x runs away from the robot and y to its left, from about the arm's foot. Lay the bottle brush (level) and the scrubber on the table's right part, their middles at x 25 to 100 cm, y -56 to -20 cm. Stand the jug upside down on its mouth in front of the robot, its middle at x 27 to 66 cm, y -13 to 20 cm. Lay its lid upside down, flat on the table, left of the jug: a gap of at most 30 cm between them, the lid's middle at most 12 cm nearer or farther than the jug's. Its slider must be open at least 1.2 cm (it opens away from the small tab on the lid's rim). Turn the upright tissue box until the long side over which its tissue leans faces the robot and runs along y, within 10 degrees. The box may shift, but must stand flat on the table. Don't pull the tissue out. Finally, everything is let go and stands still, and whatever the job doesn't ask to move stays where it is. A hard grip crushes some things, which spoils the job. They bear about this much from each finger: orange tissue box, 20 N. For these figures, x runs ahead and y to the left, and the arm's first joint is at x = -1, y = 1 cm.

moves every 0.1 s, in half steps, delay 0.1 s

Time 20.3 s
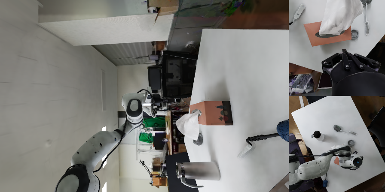C685 R682538200512599501595489470000e630424300

R557602460519482474500
R555598464519484474500
R548580471515490478500
R543570474513492480500
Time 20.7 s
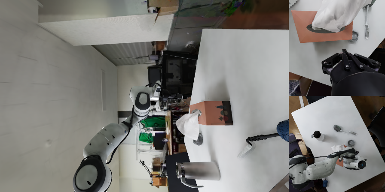C685 R685549195518598509597484479000e630438292

R543562481511494481500
R542554487511494481500
R538550489512496482500
R535548491511498483500
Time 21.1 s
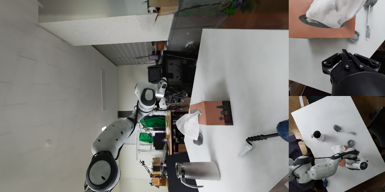C685 R687555193522597512597480484000e630447288

R533544493511498483500
R533544495509498485500
R534542497509500485500
R532542498509500485500
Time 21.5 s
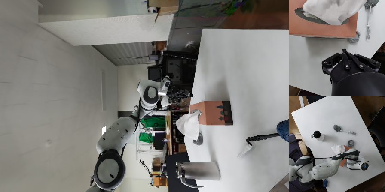C685 R688559192524596515597478487000e630453286

R531536499510502486500
R529532500510502486500
R527526501508504487500
R527524501507504488500
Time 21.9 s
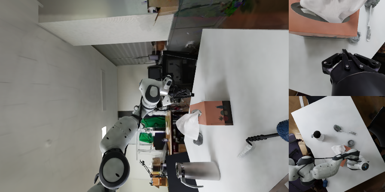C685 R688561191525596516597477488000e630457285

R527522504507504488500
R527522504507504488500
R520522501506502491500
R512516497503502493500
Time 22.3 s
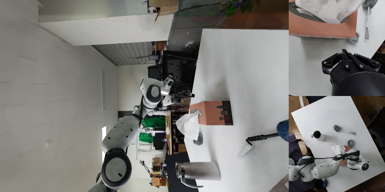C685 R690562192528594518596475487000e630459285

R507508493
R503498493
R501492494
R500490500
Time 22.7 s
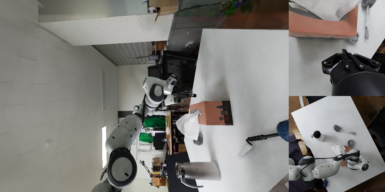C685 R691565191530593519595472486000e630463285

R499494503
R499498506
R499500506
R499500506
R499500506
R498500504
R498500504
R498500504
R498500504
R498500504
R498498504
hold
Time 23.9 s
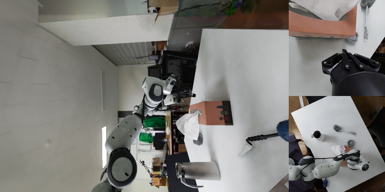C685 R692564191531593519595472486000e630463285

hold
hold
hold
R498502497
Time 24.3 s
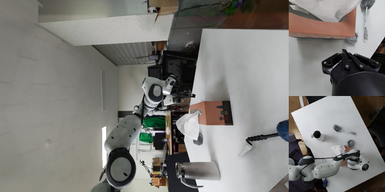C685 R692563192530593519595472486000e630462285

R498504497
R501504497
R501502497
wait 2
R506520520
R509540542
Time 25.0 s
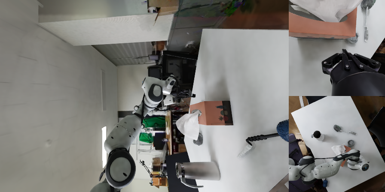C685 R691564192530594519595472486000e630461285

R507536543
R508526552
R509510554
R514498562502490499500
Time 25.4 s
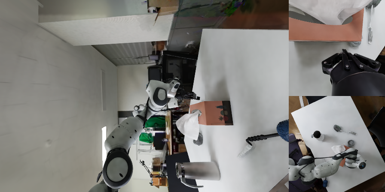C685 R692571197529594518595473486000e630458285

R519490573502482499500
R526486588502470499500
R531486595501462497500
R522488574501470497500
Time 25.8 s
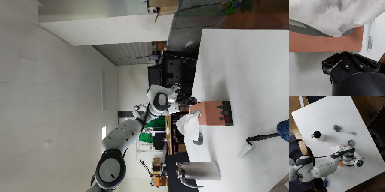C685 R695571207527594521596473494000e630452287

R517492577500466500500
R512494581498462501500
R507496565498468501500
R504494572497464502500
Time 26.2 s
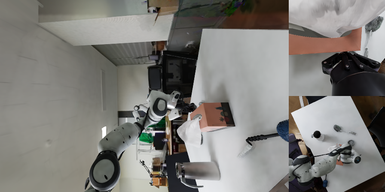C685 R698571218525593527595471509000e631446289

R501494578497460502500
R498492563497466502500
R496492570497464502500
R491492578495458503500
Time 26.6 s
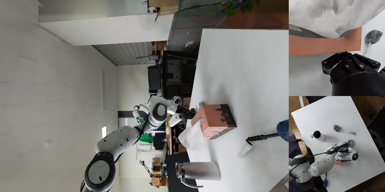C685 R699571228521593531592471525000e632441291

R492492560495466503500
R488492563497466502500
R485490560496466501500
R483490559496466501500
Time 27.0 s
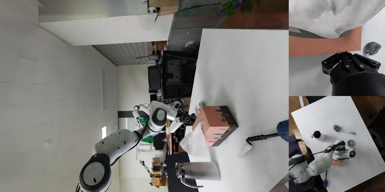C685 R698571238515593534587471539000e632437293

R487490542496474501500
R487490535496478501500
R489490527496480501500
R488490525496480501500
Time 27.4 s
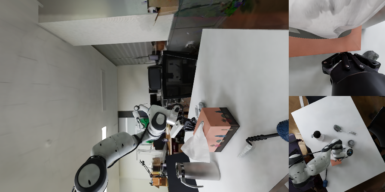C685 R696571246511593535582471549000e632433294

R491492523496482501500
R492490520496484501500
R492490517496484501500
R494490516497484499500
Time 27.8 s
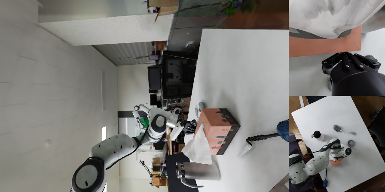C685 R695571250508593536579472555000e631431295

R494490513497484499500
R497490509497488499500
R498490504496490501500
R497490499496492501500
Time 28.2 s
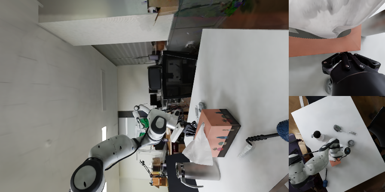C685 R694571252507593536576472558000e631430296

R499490496496494501500
R499492496497494499500
R501492494496494498500
R501492494
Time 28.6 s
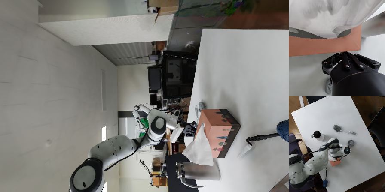C685 R694570253506593536575472560000e631430296

R501494497
R499496498
hold
hold
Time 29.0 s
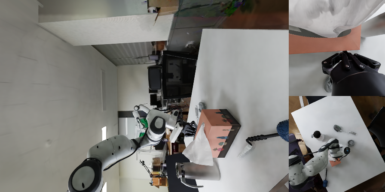C685 R694569252506593535574472561000e630429296

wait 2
R521488481498502501500
R540474462497504502500
R550470453497506502500
R567474456491516504500
R581484466486526507500
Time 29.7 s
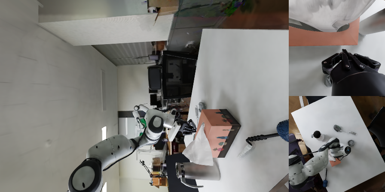C685 R697566248508594532574473562000e631429297

R591496479479536509500
R596504485475540509500
R594508486472542511500
R588508488470542513500
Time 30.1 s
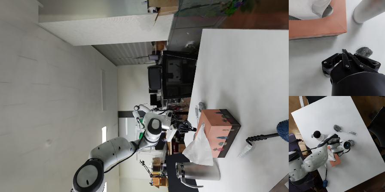C685 R710565245511597521583479552000e637429299

R583506488469544511514
R583504488469544511506
R581502488469544508511
R582500487469544508500
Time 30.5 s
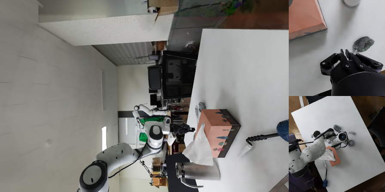C685 R724566245510599504592489537010e648430305

R580500483471542507511
R575500480474538508505
R567502478476532506505
R550508474482522505500
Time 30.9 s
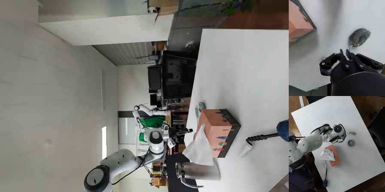C685 R734565246506599489598496520017e657430313

R545514473485520503523
R539516472487518502523
R539516472485518503522
R540514476486516504510
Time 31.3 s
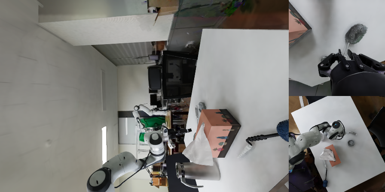C685 R738564245504598483599498512035e662432317

R541514483488514503500
R542512484488514503500
R540512484488514503500
R534510483488514503500
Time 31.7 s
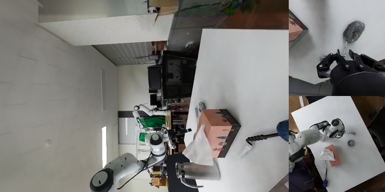C685 R742565245503598479600499507040e666434319

R527510482491510504500
R522508483493508504500
R518508484495506503500
R516508485495506503500
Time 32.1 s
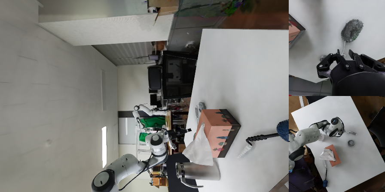C685 R744565244502597476600499505040e667435320

R515508486495506503500
R516508487495506503500
R516506487495504503500
R516502492
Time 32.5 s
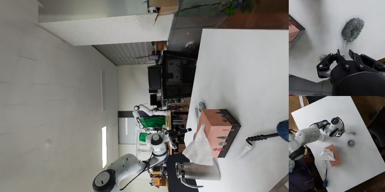C685 R744566244501597476600500503040e668437320

R513498494
R507496496
R499494496
R496496498
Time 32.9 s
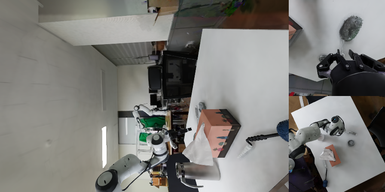C685 R746567243500597474600501503040e670439321

R496496501
R495498503
R496498505
R496498505
R496498505
R496498505
R496498505
R496498505
R500528500
R503558498
R505556497
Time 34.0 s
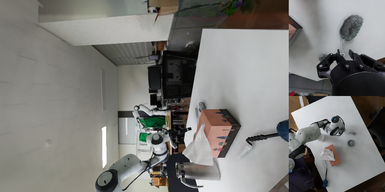C685 R746567242500596474600501503040e670440320

R510568489
R520572480
R523570473498500494500
R525568469498500494500
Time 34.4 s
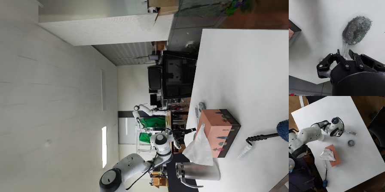C685 R744575243498597475600503503040e671444319

R525556472500500493500
R524544475498500494500
R525528479498500494460
R523518485498500494460
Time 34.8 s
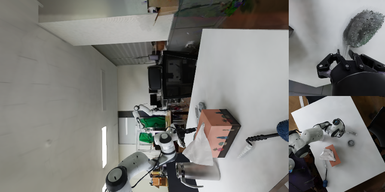C685 R744583241498597475600503502040e672450317

R523510487498500494462
R521510489498500494477
R519510490498500494491
R518510491499500496494
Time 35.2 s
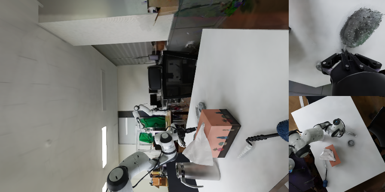C685 R744583240498597475600503502006e672452317

R516510492499500496495
R513510494499500496495
R508508497
R503506501
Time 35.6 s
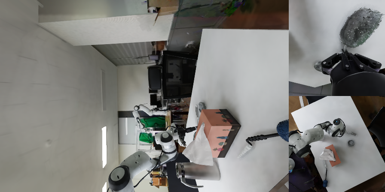C685 R746584239500597474600501503005e672453316

R499506503
R498506504
R494472509
R487438513
R469412530
R450390545
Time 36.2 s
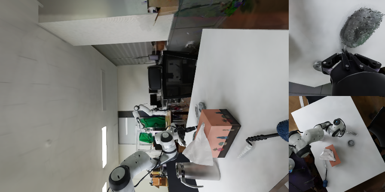C685 R747582238501596474600499503004e672452316

R447404547
R450426545
R460450538
R469470530
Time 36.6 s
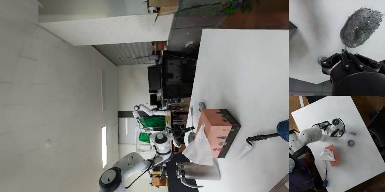C685 R744572241502597474600498502004e670443318

R475478524
R479480519
R479480516
R480484513
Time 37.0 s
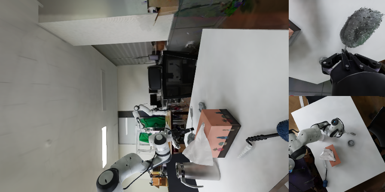C685 R743571243502597475600498502004e669440319

R481492508
R484500505
R491506501
R498506497
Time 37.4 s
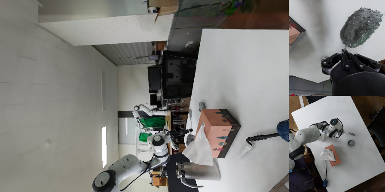C685 R741568245501597475600500502004e668436321

R502506496
R506504494
R506504494
R506504494
R506504494
R506504494
R506504494
R506504494
R507504496
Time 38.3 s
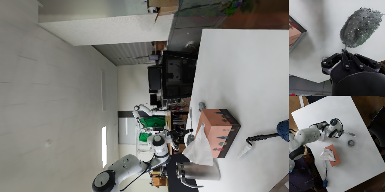C685 R740569245500597475600500502004e668436321

R505502497
R503502498
hold
hold
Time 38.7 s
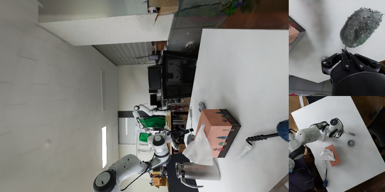C685 R741569244501597474600500503004e669437320

hold
hold
R474498481
R450498464
R430498448
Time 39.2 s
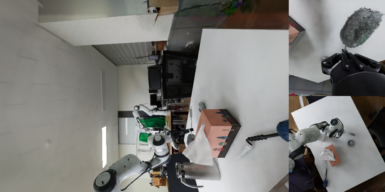C685 R740569243500597474600500502004e668437320

R417500442
R411500444
R415498450
R417496457
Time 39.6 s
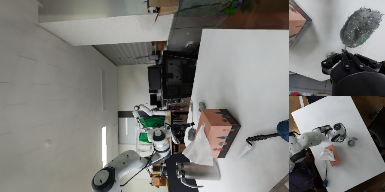C685 R729570232499596474600502501004e665437315

R422494461
R423492462
R424490464504498495497
R421490463504498495497
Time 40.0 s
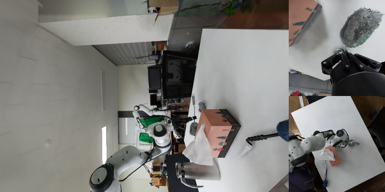C685 R717571222498596473600502501004e660437310

R422488465504498495497
R424488464504496495497
R424488464501496494497
R425488463501498494497
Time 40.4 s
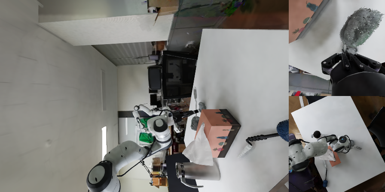C685 R705571213498597474600503501004e654437305

R425488463501498494497
R427490464503498493497
R430492462503498493497
R429492458503498493497
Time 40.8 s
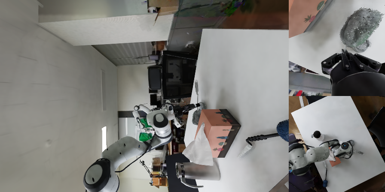C685 R693570205497597474600503501004e648437301

R432490454501498494497
R436490449500498493497
R437494448500498493497
R438498445500498493497
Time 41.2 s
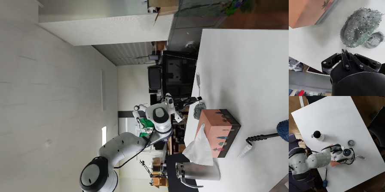C685 R680569197497597474600503502004e642437297

R441504446501498494497
R447524449503498493497
R456538455503500493497
R470542465503500493497
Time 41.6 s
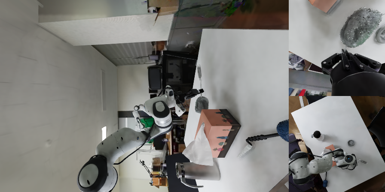C685 R669569189498596474600503502004e636439293

R487548477503500493497
R503548486503500493497
R512544492503498493497
R513536494500498493497
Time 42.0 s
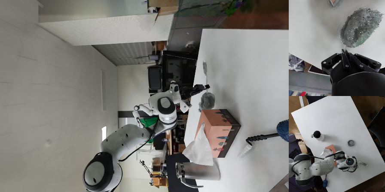C685 R665576186497597474600503502004e633445290

R511530495500500493497
R508522495500500493497
R507520493500500493497
R507518493500500493497
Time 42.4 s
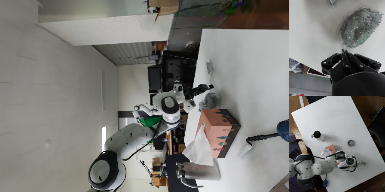C685 R665581186497597475600503502004e634449288

R507520493500500493497
R506516494500500493497
R506512494500500493531
R507506496500500493531
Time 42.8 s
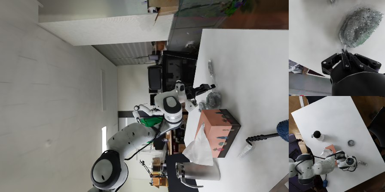C685 R665583185497597475600503502004e634451288

R507504496500500493531
R508504497500500493519
R506504498500500493507
R507504500500500493500
